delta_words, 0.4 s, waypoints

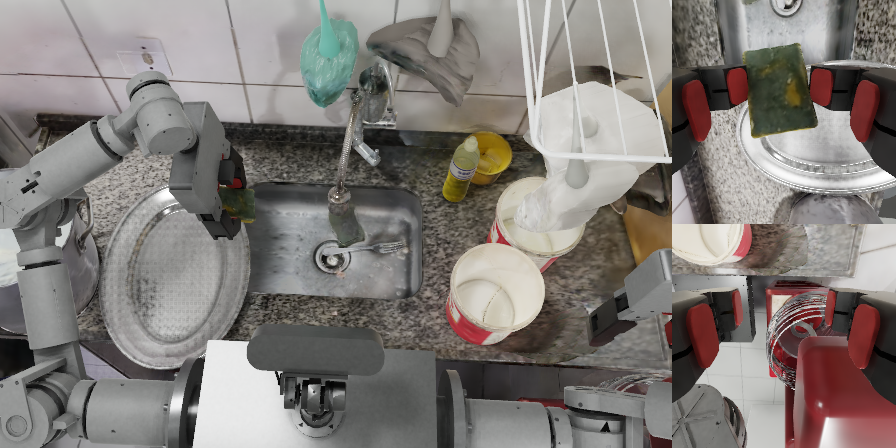R 489 986 275, 2 100 -2, 100 -2 -5, 106. L -217 1171 604, 13 99 8, -11 9 -99, 49. Camera 1334, 0 90 43, 100 0 0

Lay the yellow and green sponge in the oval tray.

R right 0 tipaway 0 L left 92 down 68 near 3 tipnear 2 ccw 7 tipright 7 close 11
